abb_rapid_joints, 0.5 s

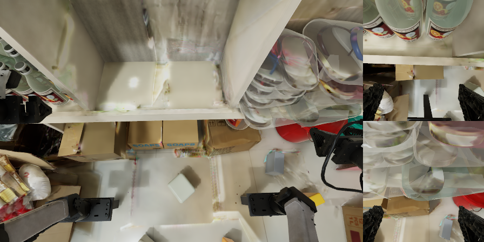R joints -43 41 65 -69 -35 -28, 193 -414 624, 82 3 -57, 2 -100 -2, 94. L joints 13 77 98 -85 7 10, 271 418 627, 44 -1 -90, 2 -100 2, 94. Camera 51 6 1038, 40 -2 -92, -3 -100 1
T_ROB_R: MoveAbsJ [-42.9,40.5,65.1,-68.8,-35.1,-28.5], vmax, fine, tool0;
T_ROB_R: g_MoveTo 94.0;
T_ROB_L: MoveAbsJ [13.3,77.4,98.2,-84.9,6.6,10.2], vmax, fine, tool0;
T_ROB_L: g_MoveTo 94.0;

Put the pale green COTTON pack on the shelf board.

T_ROB_R: MoveAbsJ [-31.6,39.6,60.7,-68.2,-32.6,-29.2], vmax, fine, tool0;
T_ROB_R: g_MoveTo 73.9;
T_ROB_L: MoveAbsJ [-1.5,71.4,87.2,-81.2,-3.2,0.9], vmax, fine, tool0;
T_ROB_L: g_MoveTo 83.1;
